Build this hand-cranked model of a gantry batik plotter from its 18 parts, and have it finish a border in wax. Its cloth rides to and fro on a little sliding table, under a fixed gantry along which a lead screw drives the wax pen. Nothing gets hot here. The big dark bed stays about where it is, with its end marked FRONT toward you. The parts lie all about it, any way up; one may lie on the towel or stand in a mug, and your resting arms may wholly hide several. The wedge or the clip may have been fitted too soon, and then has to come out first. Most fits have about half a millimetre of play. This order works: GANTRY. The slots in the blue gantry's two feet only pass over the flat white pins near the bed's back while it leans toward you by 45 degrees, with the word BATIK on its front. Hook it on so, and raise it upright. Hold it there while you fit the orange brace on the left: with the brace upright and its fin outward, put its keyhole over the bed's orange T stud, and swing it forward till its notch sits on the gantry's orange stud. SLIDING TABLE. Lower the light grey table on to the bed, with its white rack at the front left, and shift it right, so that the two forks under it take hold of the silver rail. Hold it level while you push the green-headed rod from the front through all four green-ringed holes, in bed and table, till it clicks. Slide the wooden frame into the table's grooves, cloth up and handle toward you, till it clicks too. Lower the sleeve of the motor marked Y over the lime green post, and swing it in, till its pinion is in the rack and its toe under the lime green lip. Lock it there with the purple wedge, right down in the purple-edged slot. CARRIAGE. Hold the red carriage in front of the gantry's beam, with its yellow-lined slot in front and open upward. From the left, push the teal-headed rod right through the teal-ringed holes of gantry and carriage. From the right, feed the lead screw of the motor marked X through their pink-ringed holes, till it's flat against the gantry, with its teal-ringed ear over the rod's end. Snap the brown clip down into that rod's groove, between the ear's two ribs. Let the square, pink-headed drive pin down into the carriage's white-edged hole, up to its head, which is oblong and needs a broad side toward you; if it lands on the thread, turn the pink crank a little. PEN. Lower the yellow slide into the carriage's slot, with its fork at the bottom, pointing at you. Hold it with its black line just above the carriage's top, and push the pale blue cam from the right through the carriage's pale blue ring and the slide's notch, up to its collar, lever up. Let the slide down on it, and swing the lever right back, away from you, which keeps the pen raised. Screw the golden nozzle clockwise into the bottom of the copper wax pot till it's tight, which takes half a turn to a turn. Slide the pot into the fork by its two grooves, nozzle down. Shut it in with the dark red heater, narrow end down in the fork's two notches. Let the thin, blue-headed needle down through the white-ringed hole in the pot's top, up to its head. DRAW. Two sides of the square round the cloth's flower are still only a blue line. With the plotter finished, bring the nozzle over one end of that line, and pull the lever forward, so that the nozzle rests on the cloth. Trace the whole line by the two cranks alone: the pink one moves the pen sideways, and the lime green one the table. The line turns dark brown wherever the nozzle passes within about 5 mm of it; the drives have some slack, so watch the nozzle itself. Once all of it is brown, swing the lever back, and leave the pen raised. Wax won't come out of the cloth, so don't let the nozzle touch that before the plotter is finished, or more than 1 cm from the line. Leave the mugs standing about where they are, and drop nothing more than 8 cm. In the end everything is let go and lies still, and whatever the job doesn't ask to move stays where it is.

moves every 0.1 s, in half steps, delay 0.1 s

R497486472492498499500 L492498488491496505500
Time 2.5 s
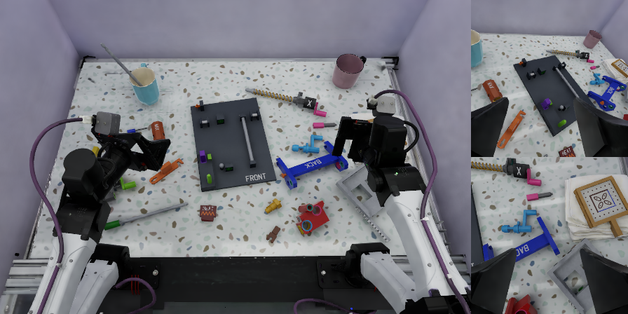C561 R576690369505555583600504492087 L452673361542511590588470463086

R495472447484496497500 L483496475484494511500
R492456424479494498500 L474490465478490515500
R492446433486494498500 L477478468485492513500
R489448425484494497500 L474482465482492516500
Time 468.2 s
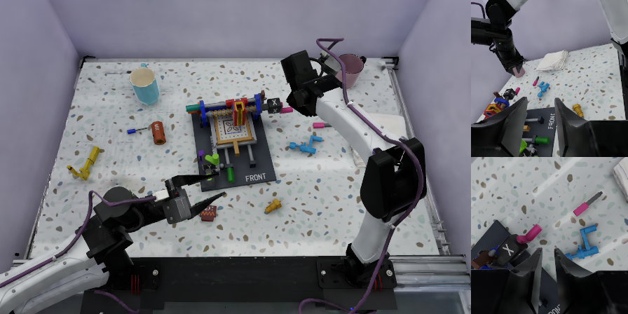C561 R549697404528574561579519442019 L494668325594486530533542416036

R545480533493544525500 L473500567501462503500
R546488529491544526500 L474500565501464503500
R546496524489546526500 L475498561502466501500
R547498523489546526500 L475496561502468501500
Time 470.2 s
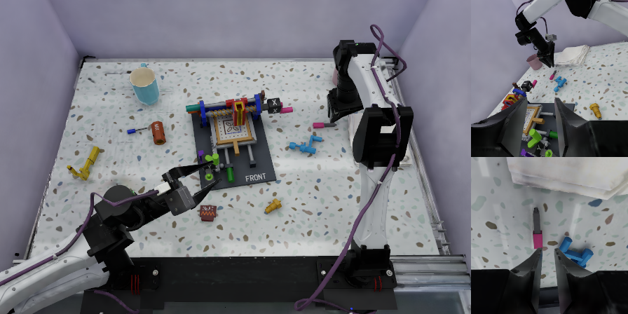C561 R576721406519598498509496401019 L491668334588485546547543423036

R511518535514502497500 L501506498
R509520534512502497500 L501504498
R510514537514502497500 L501504498
R510502542517502496500
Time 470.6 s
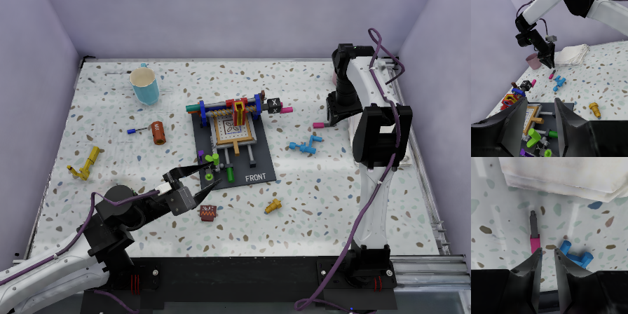C561 R576724405519598496509494401019 L491668334588486546547543423036

R510500542517500496500
R509500539517500496500
R509500539517500496500
R509498539516500498500
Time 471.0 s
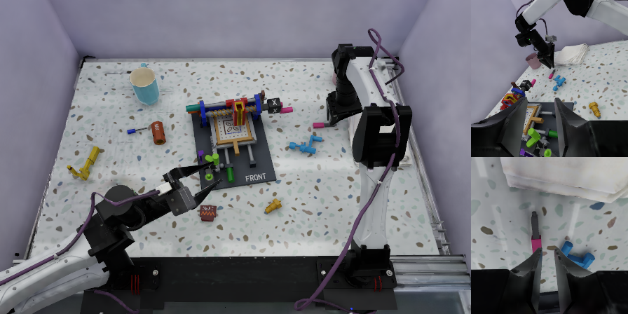C561 R576725406519598497509495401019 L491668334588486546547543423036

R508496536514500497500
R510496528512500497500
R508494521508500497500
R509492515506500496500
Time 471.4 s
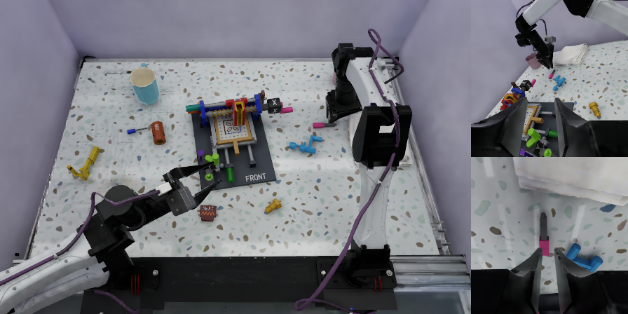C561 R577725409519598502509500400019 L491668334588486546547543423036

R508492508
R506496502
hold
hold
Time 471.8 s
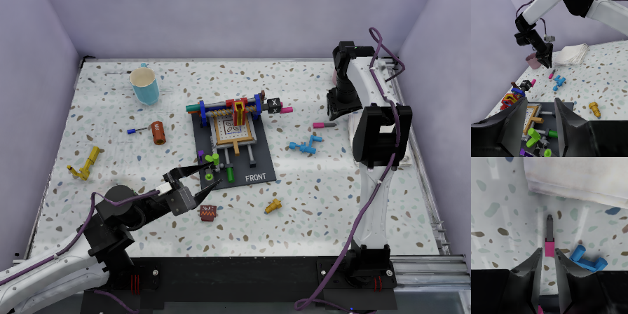C561 R578724410521598503508501400019 L491668334588486546547543423036

hold
hold
R496508505505500498518
R493518512511498496518
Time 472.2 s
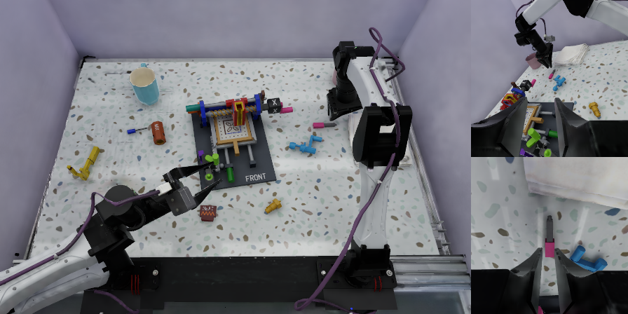C561 R578724410521598503508502400023 L491668334588486546547543423036

R491530507508498497513
R490532498503498497500
R489520500
R488514497503498499500
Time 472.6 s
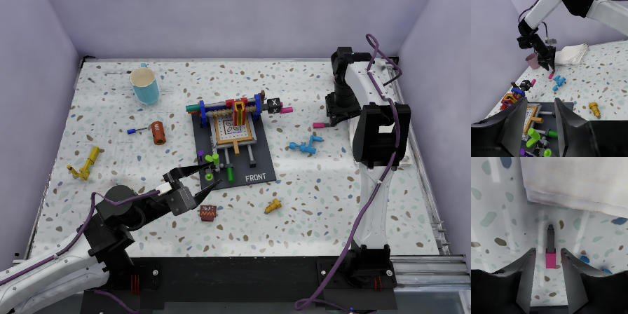C561 R579730411523597504508502400036 L491668334588486546547543423036

R487514494
R486514492498498499500
R485516489
R485516489496498500500
